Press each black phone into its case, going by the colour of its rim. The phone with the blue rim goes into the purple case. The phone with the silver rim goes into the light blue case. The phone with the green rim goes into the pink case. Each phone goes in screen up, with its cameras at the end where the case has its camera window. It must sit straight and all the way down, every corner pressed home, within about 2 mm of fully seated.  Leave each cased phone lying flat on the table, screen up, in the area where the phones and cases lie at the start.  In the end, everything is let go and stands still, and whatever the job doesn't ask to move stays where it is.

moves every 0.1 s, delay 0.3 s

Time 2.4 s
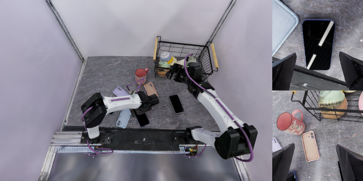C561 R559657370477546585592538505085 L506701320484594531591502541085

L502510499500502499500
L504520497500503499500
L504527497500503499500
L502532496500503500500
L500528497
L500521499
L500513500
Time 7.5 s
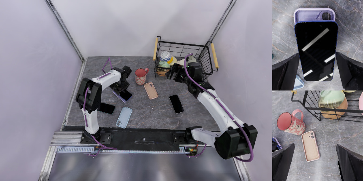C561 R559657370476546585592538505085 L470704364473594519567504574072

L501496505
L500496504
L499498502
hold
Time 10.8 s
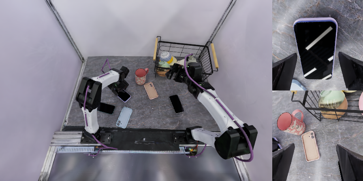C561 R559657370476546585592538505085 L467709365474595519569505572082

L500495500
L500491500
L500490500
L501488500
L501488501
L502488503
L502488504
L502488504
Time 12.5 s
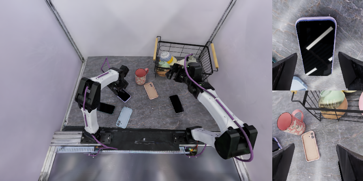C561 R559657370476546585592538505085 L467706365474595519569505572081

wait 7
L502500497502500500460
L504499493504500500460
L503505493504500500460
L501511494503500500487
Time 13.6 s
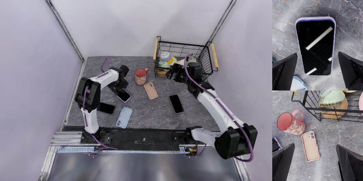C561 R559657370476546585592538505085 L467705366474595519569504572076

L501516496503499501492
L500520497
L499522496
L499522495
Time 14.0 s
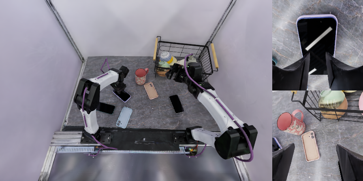C561 R559657370476546585592538505085 L467706364474594521569503572031

L500518495
L500516495
L500515495
L500514495
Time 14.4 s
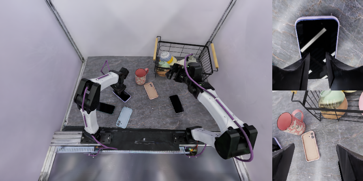C561 R559657370476546585592538505085 L467709364474594522569502572030

L500513495
L500512494
L499511494
L499511494
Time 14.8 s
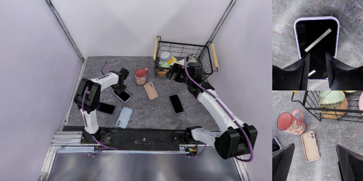C561 R559657370476546585592538505085 L467709365474594523569501572030

L500497496
L500484497497500500500
L499473498497500500500
L497462501
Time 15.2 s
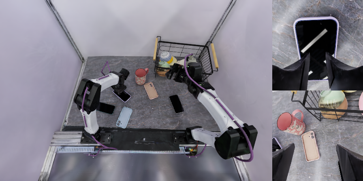C561 R559657370476546585592538505085 L467710365473593525569500573030

L498457503
L498456503
L497462500
L497467499
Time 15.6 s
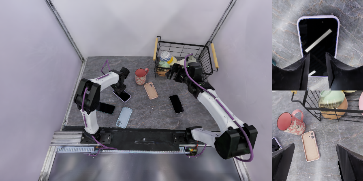C561 R559657370476546585592538505085 L467706364472593522569503573030

L497475499
L498479500
L498481501
L499481502
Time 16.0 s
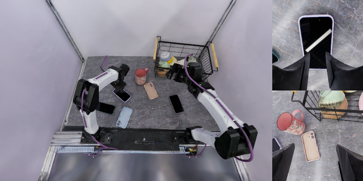C561 R559657370476546585592538505085 L467700365472593522569503573030

L500481503
L500481503502500497500
L500483503502500497500
L499488502
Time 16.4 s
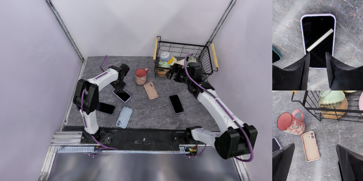C561 R559657370476546585592538505085 L467699364472594521569505573030

L499496500
L500502499
L501504498
L501504499
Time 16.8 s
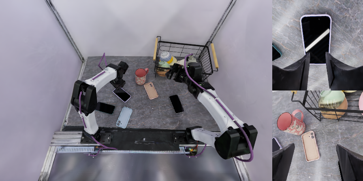C561 R559657370476546585592538505085 L467694365474594524568501573030

L500504500
L500504500
L500504500
L500504500
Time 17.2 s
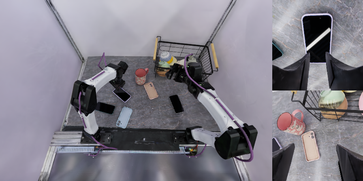C561 R559657370476546585592538505085 L466694365474594523569501573030

L500503500
L500503500
L500503500
R503507498497500497500 L492500500499498501540
R505514496494499494500 L485496499499496501540
R512533489486496487500 L464487496499490501540
R518551482479494481500 L445477491499485501517
R525567472472491477500 L429467481500480501512
R529574463468489474500 L422459471500478501500
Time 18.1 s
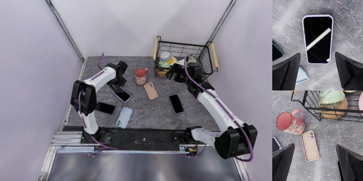C561 R559658370477548585593537505085 L465694365474594522567501574071

R530577455467486475500 L427461461499479501500
R530579448466484476500 L434467457498480501500
R529576445467485480500 L452480459496485501500
R527569446469485482500 L467488465495489501500
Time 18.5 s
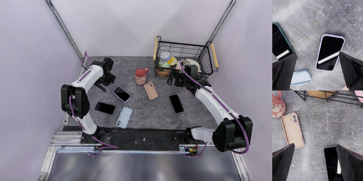C561 R565675364482569570598520505085 L444685364470594518550500587084

R521550456476488487500 L484495475496495501500
R516535465482490490500 L494500483496498501500
R511519476489493494500 L498501487497499501500
R508510482492496496500 L499500490
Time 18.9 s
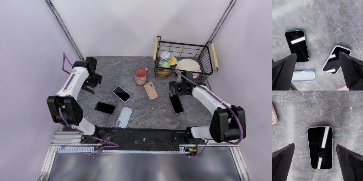C561 R572696352488588545599505515085 L428677355467594513534499594084

R507507485493498497500 L499500490
R506506486494499497500 L498500491
R505506486494499498500 L498500492
R505506486494499498500 L498499495
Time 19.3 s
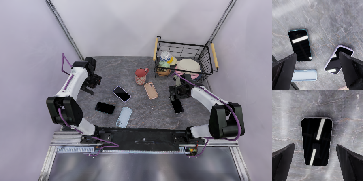C561 R574701348490592538598502521085 L428677354467594511533501594084

R504505488494500498500 L499499497
R503503491496500499500
R502502495
R501501498
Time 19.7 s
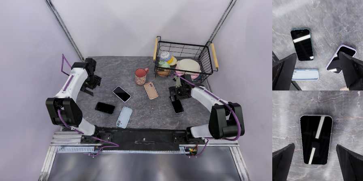C561 R575702346491593536598501522085 L428677352467594510533502594084

hold
hold
hold
hold
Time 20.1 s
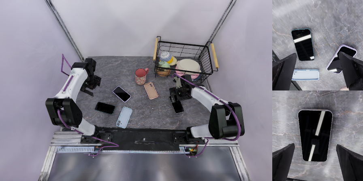C561 R576703344492594533598501522085 L427677351467594509533502594084

R497508501
R496516501
R496520502
R496519506
R496512511504500500500
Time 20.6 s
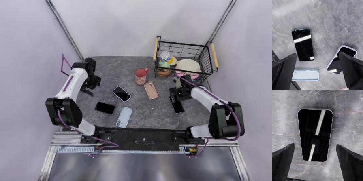C561 R576704343492594532598501522085 L427677351466594509533502594084

R496507513506500500500
R496503512505500500500
R496500510505500501500
R495498509504500501500
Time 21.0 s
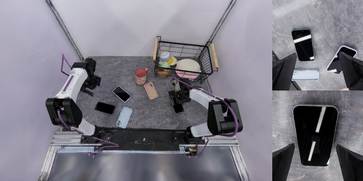C561 R576710341492595529598501522085 L427677351466594509533502594084

R495498508504500501500
R495498508504500501500
R496498507503500501500
R496498506
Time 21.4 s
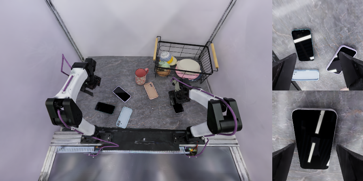C561 R576711342493595530598501522085 L427677351466594509533502594084

R496499504
R497499503
R498499502
hold
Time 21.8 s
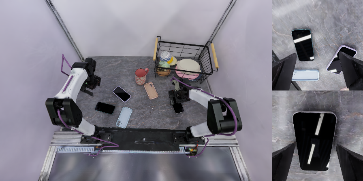C561 R576711343492594532598501522085 L427677351466594509533502594084

hold
hold
R500499501500500500460
R500499501501500500460
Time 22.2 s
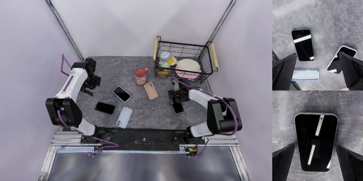C561 R575711344492594533598501522085 L427677351466594509533502594084

R500499501501500500460
R500499501501500500460
R500499501501500500460
R500499501501500500460
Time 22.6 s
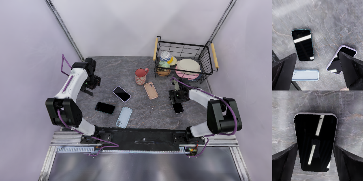C561 R575711344492594533598501521071 L427677351466594509533502594084

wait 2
R500494501
R499489502
R492478504500493499490
R485467506499486498490
R470460511498471497490
R459460510496460495490
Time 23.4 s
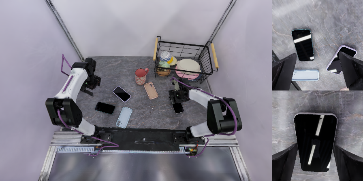C561 R575711344492594532598501522071 L427677351466594509533502594084

R449469504494449494490
R443478497490443493490
R440486489489440492490
R439487486490439493490
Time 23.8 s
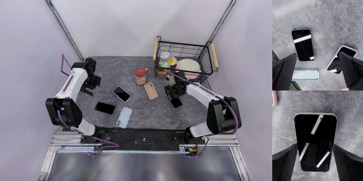C561 R565699351486593533589497545071 L427677351466594509533502594084

R437490481492439494490
R436492478492438495490
R436495472493438496490
R435497468493438497490
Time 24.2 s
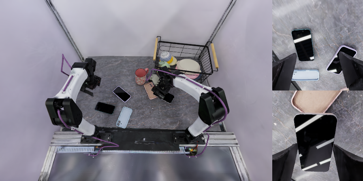C561 R544694352478596518551496586071 L427677351466594509533502594084

R436500460493438498490
R436502455492438498490
R438506448492439499490
R441509443491439500490
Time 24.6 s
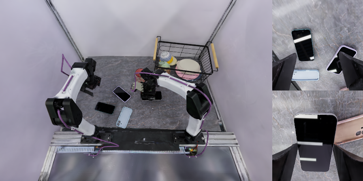C561 R521693347475597501493497600071 L427677351466594509533502594084

R447513436491441500490
R452514433491443500490
R463516439491451501490
R473516446491458500490
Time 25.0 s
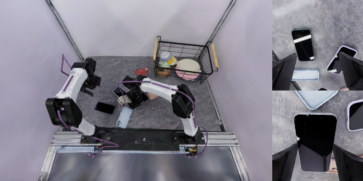C561 R497696334479597485439499579071 L427677351466594509533502594084

R489513463492472499490
R499509478493482499490
R506503488494490498490
R508499492495494498490
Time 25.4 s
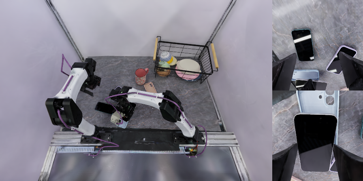C561 R482702317487596474409500542071 L427677351466594509533502594084

R508499492495496497490
R509499492494497497490
R509499492494498497490
R509499492494498497490
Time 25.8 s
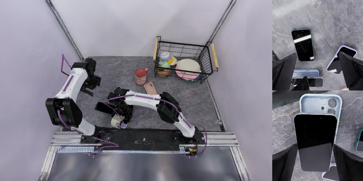C561 R480704315489595472406499533071 L427677351466594509533502594084

R508499493495499497490
R507499496496499497490
R505499498
R502500500
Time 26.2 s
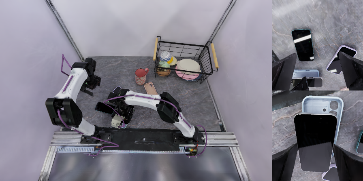C561 R481703313490595469405500532071 L427677351466594509533502594084

R501500501
hold
hold
hold
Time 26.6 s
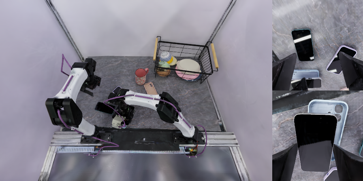C561 R482703312493594466405503530071 L427677351466594509533502594084

R494502500
R489503498501501501490
R486506497
R486507496501502501490
R487508495502502501490
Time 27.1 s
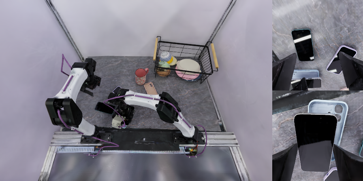C561 R482703312492594466405503530071 L427677351466594509533502594084

R487509494502502501490
R488508495502502502490
R489508497502502502490
R491506499502502502490
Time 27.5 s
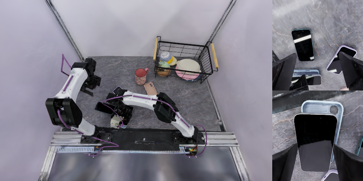C561 R479706312493594466405504531071 L427677351466594509533502594084

R492505499502502502490
R494504498
R494504498
R495504497
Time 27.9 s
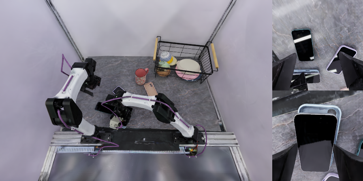C561 R478708312492594466405503531071 L427677351466594509533502594084

R496504497
R497503497
R498504497
R500503498
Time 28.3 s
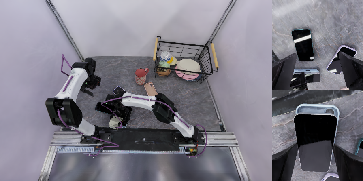C561 R477708312491594467405502532071 L427677351466594509533502594084

hold
hold
hold
hold
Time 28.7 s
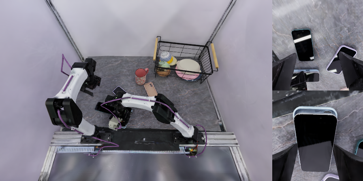C561 R476708311490594468406501533071 L427677351466594509533502594084

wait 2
R502493501499500500490
R502487502498500500490
R502486502
R503485501
R500490499
R497495497498499502490
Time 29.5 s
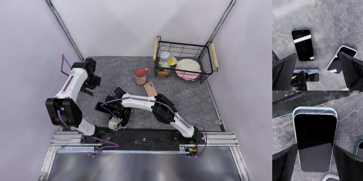C561 R476709311490594468406502533071 L427677351466594509533502594084

R497497497
R496499497
R496500498
R495499498
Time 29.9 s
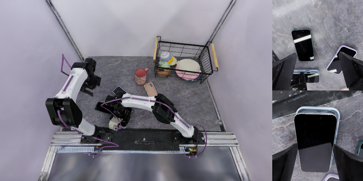C561 R477708311492594467406503533071 L427677351466594509533502594084

R495499498
R496499498
R496499498
R497499498
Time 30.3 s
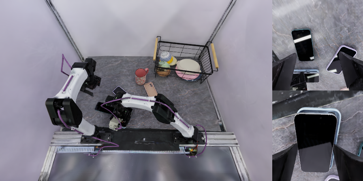C561 R478709310492594467406503533071 L427677351466594509533502594084

R497499498
R497499498
R497498498
R497498498
R497498498
R497498498
R497498498
R497498498
R497498498
R497492500498500503490
R497486502498500503490
R496485503498500503490
R495485505
R495490506
R498497506503501500490
R503504507504501497490
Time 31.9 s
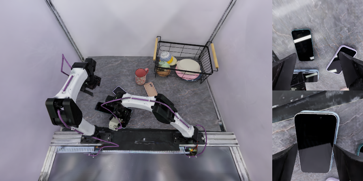C561 R476708309490592463405502532071 L427677351466594509533502594084

R504506507505501497490
R506507508505501496490
R507508507505501495490
R507505508505501496490
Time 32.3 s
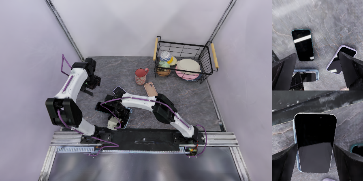C561 R474706308486591461405498531071 L427677351466594509533502594084

R507504508505502496490
R508504508505502495490
R507502509505502495490
R507502508505502495490
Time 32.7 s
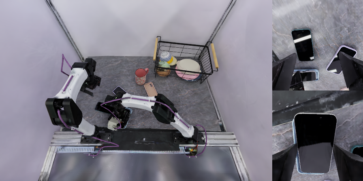C561 R474708308486591461405498531071 L427677351466594509533502594084

R506501509505501496490
R506501508505501496490
R506501507504501496490
R505500505503501497490
R505500505502502497490
